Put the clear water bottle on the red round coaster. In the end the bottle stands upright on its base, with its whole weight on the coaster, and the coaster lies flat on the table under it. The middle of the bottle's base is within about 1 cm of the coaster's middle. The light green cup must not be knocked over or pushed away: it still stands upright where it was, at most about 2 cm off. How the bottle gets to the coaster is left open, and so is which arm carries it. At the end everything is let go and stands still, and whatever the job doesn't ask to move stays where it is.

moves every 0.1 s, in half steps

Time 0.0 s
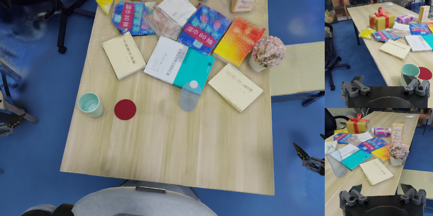C572 R607679284473558577595502531090e593649146 L386679308537558573589503454090e378647166

R495502507500498500500e506498503
R483506528502492498500e526490515
R464512555503484496500e551478534
R443522576503476496500e571468554
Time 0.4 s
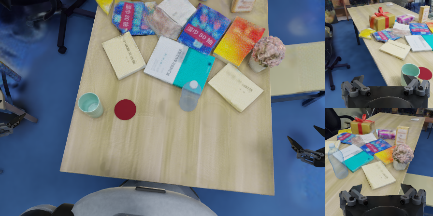C572 R603681292469556576592499539090e600646151 L386679308537558573589503454090e378647166

R420532588505472495500e583462572
R401540595506470497500e590456592
R380550591504468500500e592450610
R367558583502468502500e586448626
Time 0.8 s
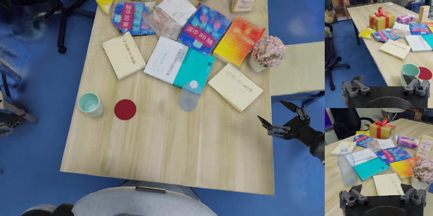C572 R581688312454553571582494557090e617637170 L386679308537558573589503454090e378647166

R359566568500470504500e573450638
R359572550499474504500e560454644
R365576533497478504500e544458644
R377574517495482505500e529466637
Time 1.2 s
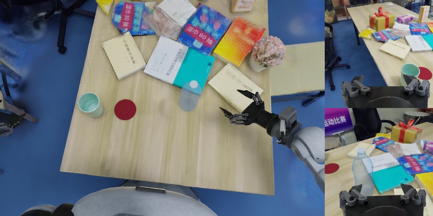C572 R554701323441551563571496570090e628628198 L386679308537558573589503454090e378647166

R396570503492484503500e515474623
R417560496494488503500e505480604
R443544497496492500500e500482579
R467530496e498490547
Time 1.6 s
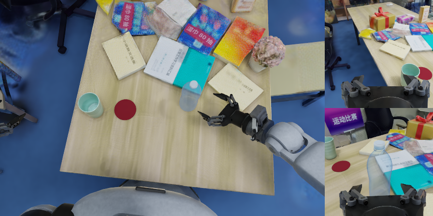C572 R538711323436552556566499576090e630624217 L386679308537558573589503454090e378647166

R488512497e498496518
R500506498
hold
hold
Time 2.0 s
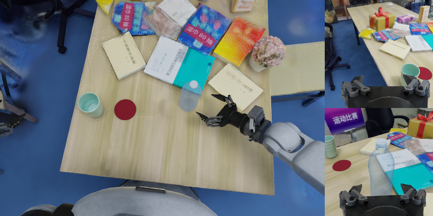C572 R537712323436552556565500576090e630624220 L386679308537558573589503454090e378647166

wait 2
R493506507
R486512514
R482518514
R482520514
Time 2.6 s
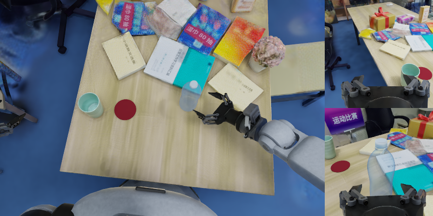C572 R534714326435552556565500576090e629623226 L386679308537558573589503454090e378647166

R482518516
R484518516
R484518516
R486516514
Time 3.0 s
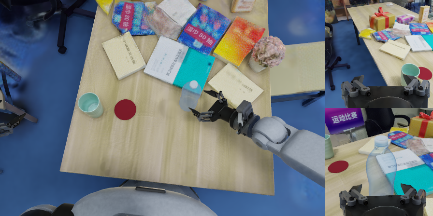C572 R531718329435552556565500576090e628623234 L386679308537558573589503454090e378647166

R484514514
R484516516
R482516516
R482518516
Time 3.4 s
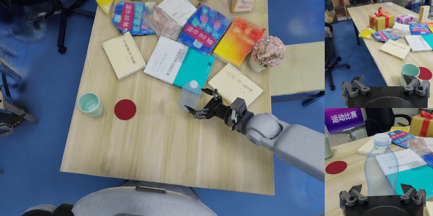C572 R527720332435552556565500576090e626624241 L386679308537558573589503454090e378647166

R482516516
R482518514
R482516516
R484514514
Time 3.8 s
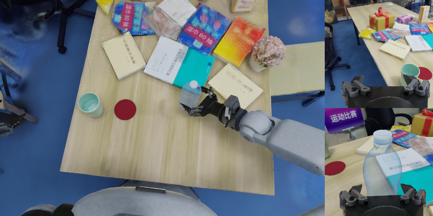C572 R524723335435552556565500576090e623625247 L386679308537558573589503454090e378647166

R493508509500500500464
R498504502500500500464
R500502500500500500474
R500502498500500500487
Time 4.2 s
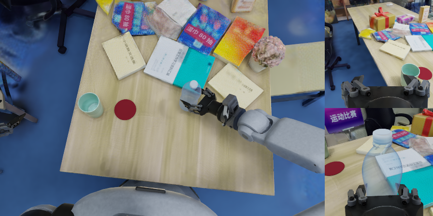C572 R523724336435552556565500576067e623625249 L386679308537558573589503454090e378647166

R500502498500500500488
R500502498498500500488
R500472498
R500442500
R496418502
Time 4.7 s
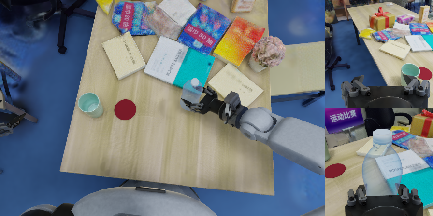C572 R524718336436553555566501575067e624623246 L386679308537558573589503454090e378647166

R494416503
R496446500
R496476500
R498496498
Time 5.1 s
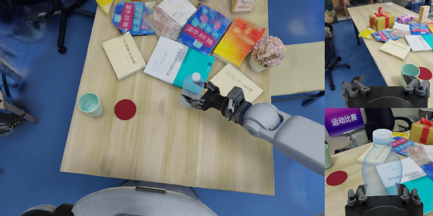C572 R523709336436553556565500576067e625621242 L386679308537558573589503454090e378647166

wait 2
R490500501e497500508
R466504504500494500490e488498534
R430512507502486498490e472496570
R401516510502482498490e456496598
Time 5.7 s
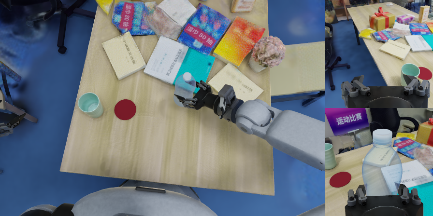C572 R513711337433553552561500579067e621620251 L386679308537558573589503454090e378647166

R376522505500478498490e438500614
R355524498500476498490e420504623
R341524487500476500490e406510620
R336520474500476502490e399514611
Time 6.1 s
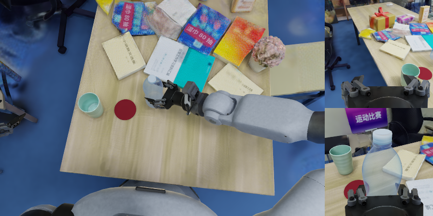C572 R483716335425554539546500589067e605621274 L386679308537558573589503454090e378647166

R343518467500476502490e397516595
R362514463500480502490e406516574
R393510469500486504490e424514554
R435506478500492502490e453510530
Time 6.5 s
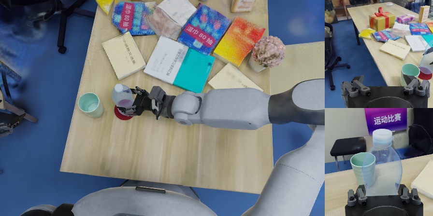C572 R458718328420552529535500594067e588623289 L386679308537558573589503454090e378647166

R475504493e481504512
R494500501
hold
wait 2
R500504502
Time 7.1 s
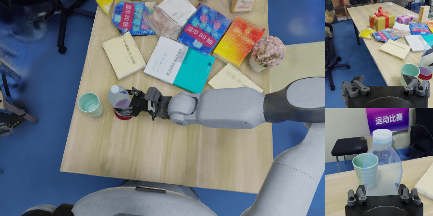C572 R456719327420552529534500594067e586624290 L386679308537558573589503454090e378647166

R500506502
R500510500
R500510500
R502510500
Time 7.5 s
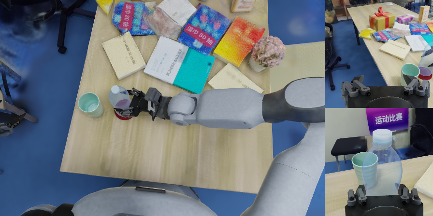C572 R456720327420552529534500594067e586625290 L386679308537558573589503454090e378647166

R502510500
R502510498
R500510498
R500508500
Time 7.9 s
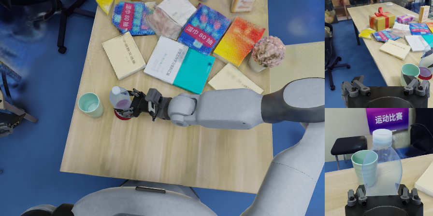C572 R457722327420552529534500594067e586626290 L386679308537558573589503454090e378647166

R500510500
R502510500
R500510500
R500510500
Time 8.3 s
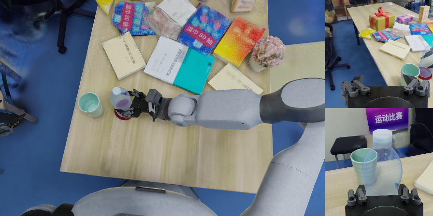C572 R457723328420552529534500594067e585627290 L386679308537558573589503454090e378647166

R500510498
R500510498
R500500500
R500500500
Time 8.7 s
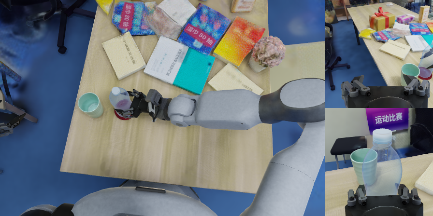C572 R456724328420552529534500594067e585627291 L386679308537558573589503454090e378647166

R502500498
hold
hold
R502500498500500500524
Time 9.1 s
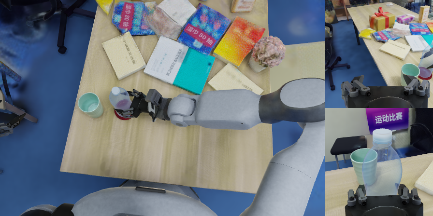C572 R456724328420552529534500594069e585627291 L386679308537558573589503454090e378647166

R502500498500500500524
R502500500500500500519
R500500500500500500505
hold
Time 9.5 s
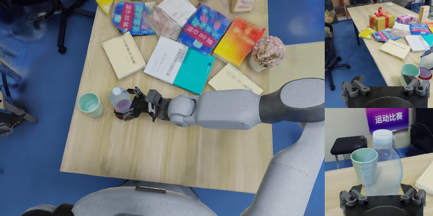C572 R456724327420552529534500594089e586626290 L386679308537558573589503454090e378647166

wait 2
R523476491
R544450484
R562428478
R565420470
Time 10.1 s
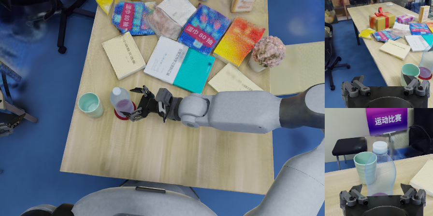C572 R466713325420552530535500594089e595619283 L386679308537558573589503454090e378647166

R567420470
R565422468
R538454481
R509484493
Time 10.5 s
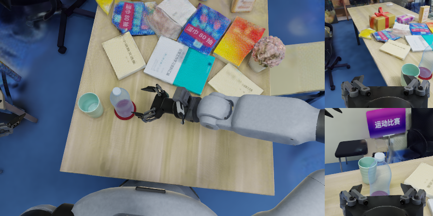C572 R476701321420552530535500594089e606610272 L386679308537558573589503454090e378647166

R500502496
hold
hold
hold
